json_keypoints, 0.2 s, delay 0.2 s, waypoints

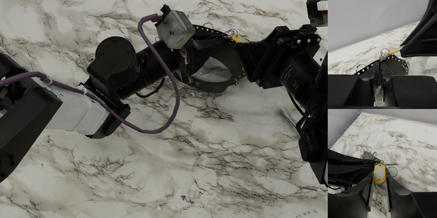R 534 1 130, 64 73 -22, 62 -67 -40, 20. L 543 57 103, 77 -63 13, -64 -77 4, 2. Camera 134 -4 755, 36 14 -92, 37 -93 0
{"right": {"points": [456.9, -86.6, 156.3, 521.4, 14.8, 137.7, 546.6, -12.2, 121.4]}, "left": {"points": [450.8, 132.7, 87.4, 535.7, 48.8, 103.8, 549.8, 65.8, 102.9]}}

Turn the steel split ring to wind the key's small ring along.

{"right": {"points": [464.5, -93.4, 182.3, 532.1, 0.4, 148.5, 544.8, -13.4, 141.6]}, "left": {"points": [447.6, 131.2, 85.0, 532.3, 47.2, 102.0, 545.2, 62.5, 101.3]}}
